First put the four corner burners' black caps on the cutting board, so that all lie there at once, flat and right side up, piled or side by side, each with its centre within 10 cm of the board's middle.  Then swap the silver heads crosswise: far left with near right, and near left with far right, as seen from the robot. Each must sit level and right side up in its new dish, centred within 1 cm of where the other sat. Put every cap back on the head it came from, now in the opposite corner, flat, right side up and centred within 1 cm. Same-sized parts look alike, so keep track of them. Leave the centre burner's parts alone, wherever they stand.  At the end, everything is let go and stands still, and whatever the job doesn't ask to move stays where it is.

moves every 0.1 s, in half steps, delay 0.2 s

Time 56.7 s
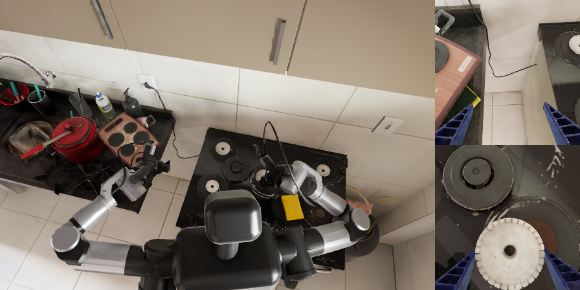C558 R553794383471585545584501554081e618750314 L429774399522563575596500472088e381716293

R622514432500520500490 L611550458500526500500
R623516430500520500490 L614552455498526499500
R621516430500520500490 L613550457498526499500
R623514430500522500490 L615550457500526500500
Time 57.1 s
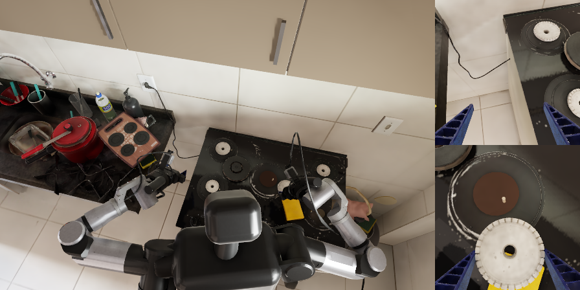C558 R578797369476585548590500544081e621751284 L450784391534563570590500457088e381726298

R623516430498522499490 L614548459500526500500
R613514436498518499490 L604544460499524498500
R603514441500516500490 L589536466501522498500
R578510456500514500490 L564528475500516500500
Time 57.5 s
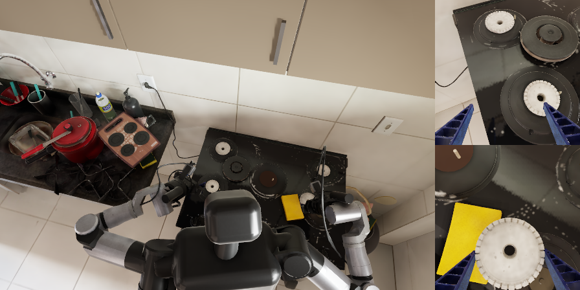C558 R602800355483585550595500532081e612756261 L473794383546563563581500441088e385741307

R553506470500512500490 L544518484500510500500
R525502485 L520508496
R508500494 L507502498
hold
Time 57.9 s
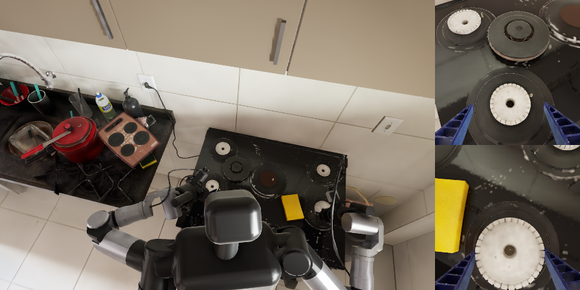C558 R616802347487585552597500524081e607756253 L485799378552563557574499433088e390749312

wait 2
R499514502 L505516506
R499528504 L510532509
R498536506 L510546507
R499536504 L508548507
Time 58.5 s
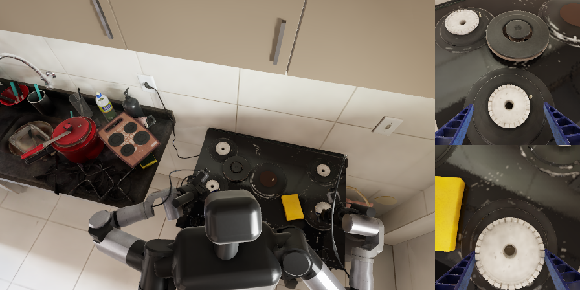C558 R617804347488585552597500524081e606757253 L486802379552563558574500433088e391751312

R499530502 L503542503
R499526502 L501532502
R499514502 L502516501
R498504501 L502506501
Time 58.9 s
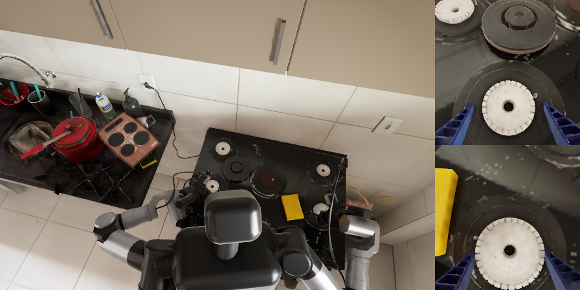C558 R617810347488585552597500524081e604760253 L487810380552563558574500433088e393757311

R499500502500498500516 L502500501502500501466
R499502502500498500516 L502500501500500500467
R499478502500500500512 L502500499500500500480
R499454502 L501498498500500500487
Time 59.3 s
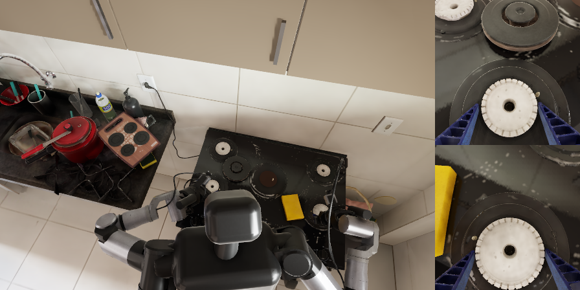C558 R617812347487585552597500524090e605760254 L487812380552563558574500433072e393758311

R512442537 L500480500500500500487
R522444573 L500460500500500500487
R528466609500498500494 L493438523
R532490624500500500494 L487428542502498501490
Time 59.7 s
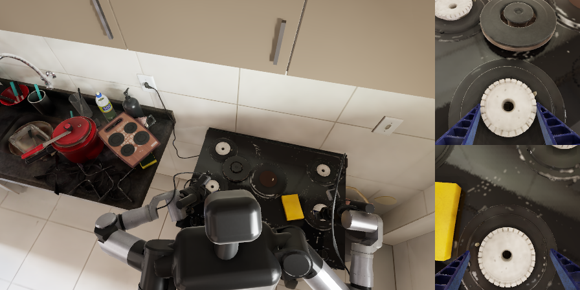C558 R618803352487585551597500524097e610757259 L487810380552563557574500433069e393757312

R534498629500500500493 L473458584504494501490
R534498629 L464494608502494501490
R533498620500500500495 L460514605500492500490
R530500609 L468512593502492501490
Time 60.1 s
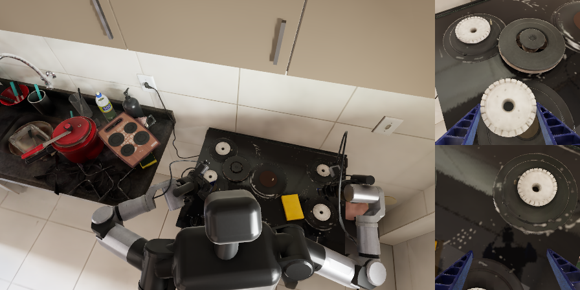C558 R624800378487585552597500524089e621752282 L484800391551563558575500434069e393750317

R522500580 L479510565
R515498555 L486504546
R507500525 L493502523
R502500507 L498500508
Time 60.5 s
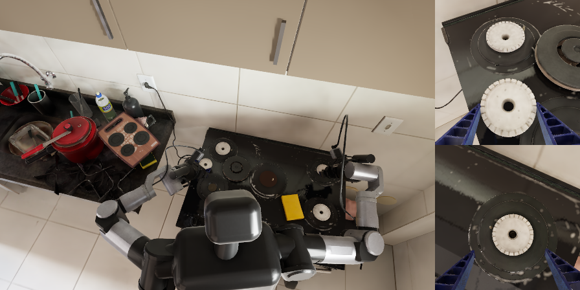C558 R630799398487585552597500524085e623747301 L478803407549563560578500437069e396748322

hold
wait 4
R498516506 L503512503
R497532511 L505528506
R497548510 L503538503
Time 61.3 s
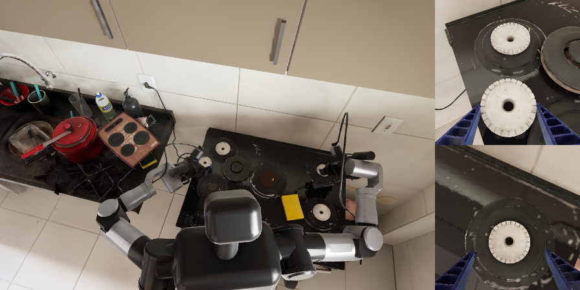C558 R630800400487585552597500524085e622747304 L478803409549563561578500437069e397749323

R498550508 L499540502
R497542503 L499532502
R498532499 L498528501
R500518500 L498514501
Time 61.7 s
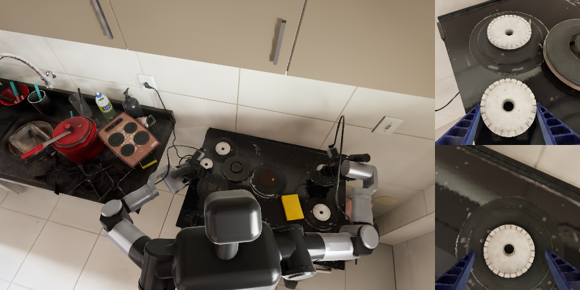C558 R630808402487585552597500524085e621751306 L479810410549563560578500437069e399752323

R501508498 L498506499
R500502500500500500468 L498500499500498500517
R500502500500500500468 L498500499500498500517
R500502500500500500482 L500478500500500500511
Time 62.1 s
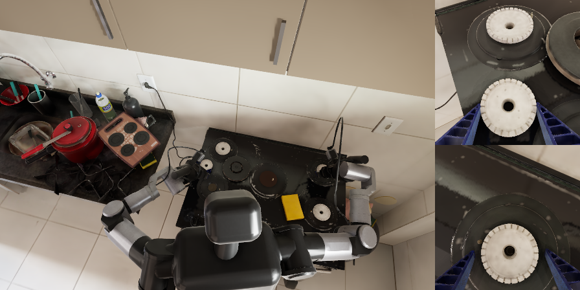C558 R630811402487585552597500524078e620752306 L479813410549563560578500437070e399753323

R500502500500500500486 L498456499
R500480500500500500486 L477422508502494501500
R498458499500500500486 L459404513500486500500
R473428498500498500490 L433396522502476501508
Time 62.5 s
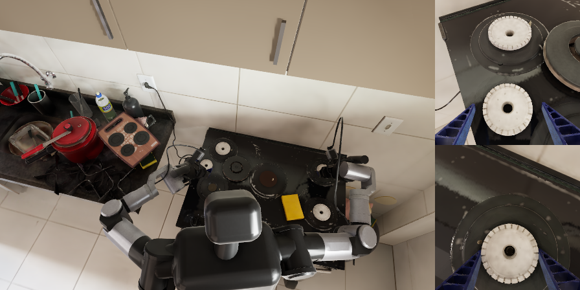C558 R630811402487585551597500524068e620752306 L478807410548563561578500438083e398750323

R448418493500494500490 L416400523502472501508
R410442488502488499490 L403410525502468501513
R382474482501486498490 L400412529502466501510
R369488478501482498490 L391428528502464501505
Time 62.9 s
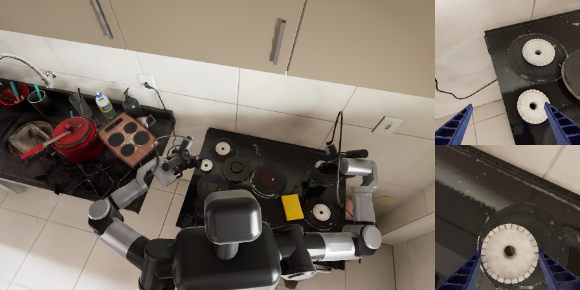C558 R622798401486585551597501526068e622748305 L463787414537563568588499453092e392739320

R371488478501482498490 L382438532502460501500
R370492476500482500490 L371458533502458501500
R368490480500482500490 L368466536504456499500
R368492480501484498490 L364484535502454501500
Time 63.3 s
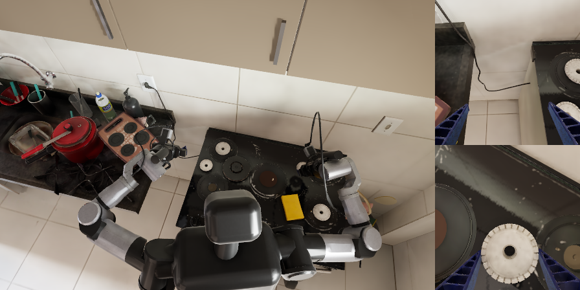C558 R596795397481585549593500536068e622749304 L440773420517562576598499479099e389731317

R368492480501484498490 L365492533502456501500
R367496477501482498490 L376498530502460499500
R369498478501482498490 L388502527502462499500
R367504477500482500490e458528571 L419504520502472501500
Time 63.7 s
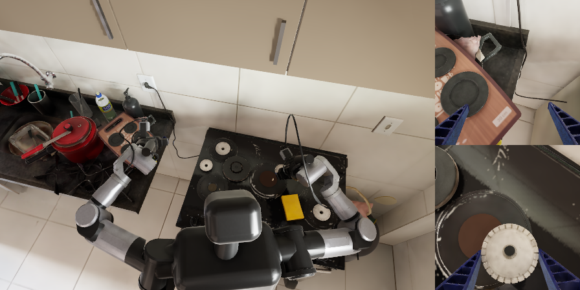C558 R569794392476585547589500545068e619750312 L413769428493561579599499510099e388730316

R368504480502482501490e447532574 L446504513502482501500
R367508477502482501490 L473502507500490500500
R370510476500482500490 L489500501
R370512476500482500490
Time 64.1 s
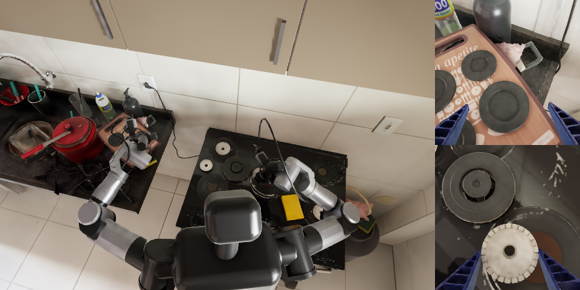C558 R541795388471585544584500554068e610755327 L398770431479560577596498527099e389731318

R371514478501484498490e418508572
R373518477501486498490e414500566
R375518479501484498490
R387516481498486499490
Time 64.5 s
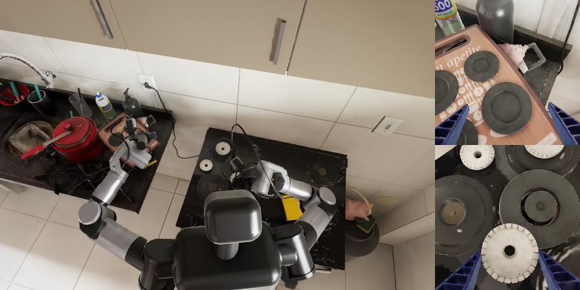C558 R514798384466585541577500563068e593760341 L398770432479560577596498528099e390731318

R398514484500488500490
R428512489501492498490e446488526
R451508490500494500490e467480521
R478502498
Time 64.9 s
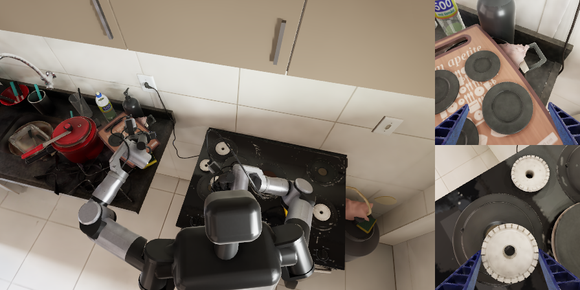C558 R491801380462585537571500571068e575761350 L398770432478560577596498528099e390731318

R494502498
hold
hold
hold
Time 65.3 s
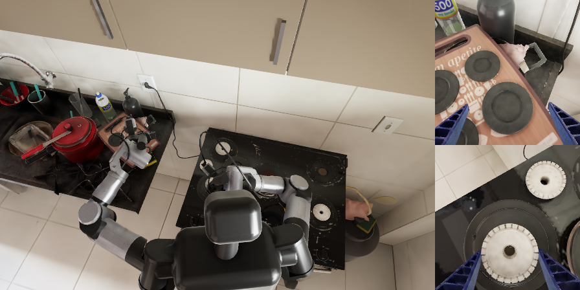C558 R487802379461585537569500572068e572759352 L398770432478560577596498528099e390731318

R499514504
R498528506
R499538502
R498538499
R501532498
R501526498
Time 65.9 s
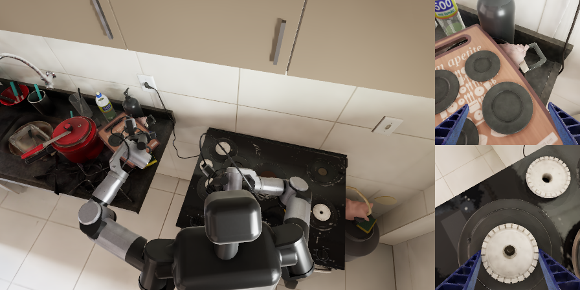C558 R486807380461584537570500572068e572761350 L398770432478560577596499528099e390731318

R500514500
R501506498
R500502500500500500516
R500502500498500499516e501492504
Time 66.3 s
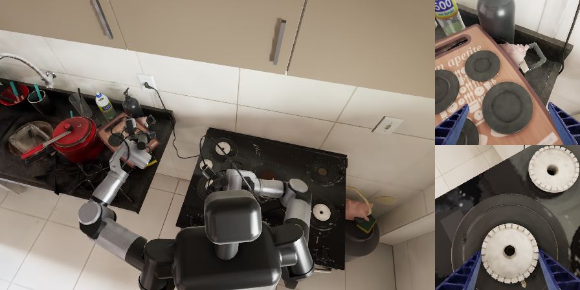C558 R486811380461585537570500572068e573763349 L398770432478560577596499528099e390731318

R501484498498500499511
R501462502
R493444523502496501500
R489436543502494501500
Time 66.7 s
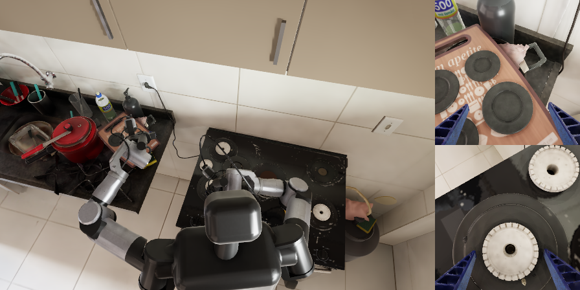C558 R486809380462585536570501572083e572761351 L398770432478560577596499528099e390731318

R484460581500492500500
R477488606500486500500
R480500601500488500500
R483498587500492500500
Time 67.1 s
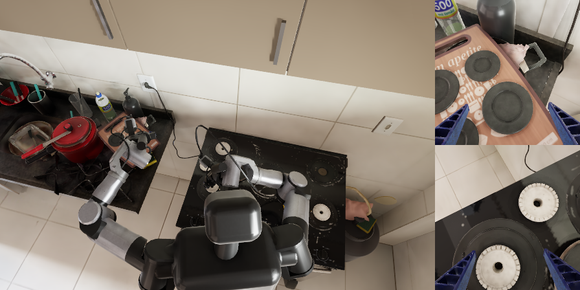C558 R483800391459585534563500577083e569755355 L398770432478560577596499528099e390731318

R486498562498494501500
R489498543
R494498521
R496498505
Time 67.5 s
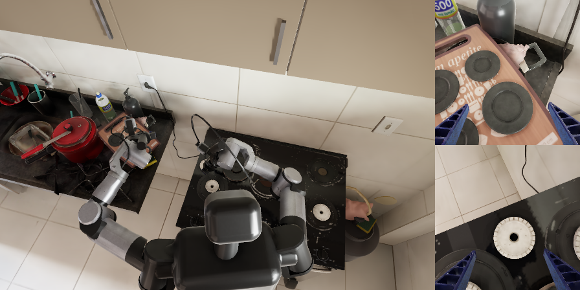C558 R480801407457585531558500582083e563751357 L398770432478560577596499528099e390731318

hold
hold
hold
hold
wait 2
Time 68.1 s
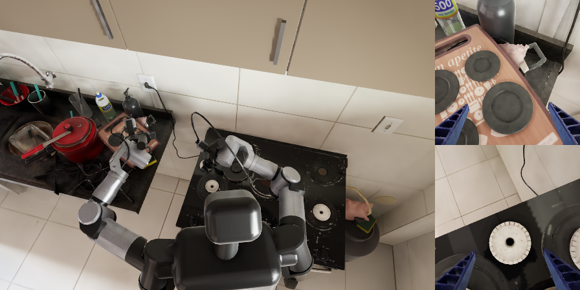C558 R479801409457585530558500581083e562750357 L398770432478560577596499528099e390731318

R497514503 L498516506
R494532507 L497532510
R494550505 L497546510
R497554503 L495548509
R500546500 L497542503
